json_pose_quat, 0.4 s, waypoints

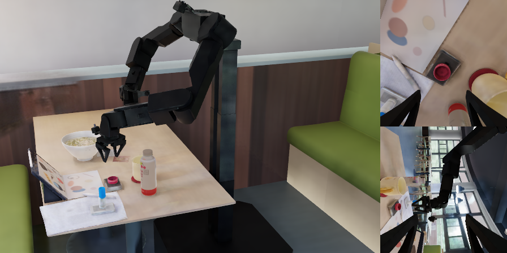R 399 -131 267, -9 99 10, 1 -10 99, 65. L 575 211 131, 7 -10 -99, -82 -57 0, 62. Base. Camera 792 1915 879, -29 -89 -34, -95 31 0
{"right": {"position": [0.399, -0.131, 0.267], "rotation": [0.033, 0.031, -0.670, -0.741], "gripper": 0.065}, "left": {"position": [0.575, 0.211, 0.131], "rotation": [0.029, 0.884, -0.464, 0.054], "gripper": 0.062}, "base": [0.000, 0.000, 0.000]}

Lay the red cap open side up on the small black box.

{"done": true}
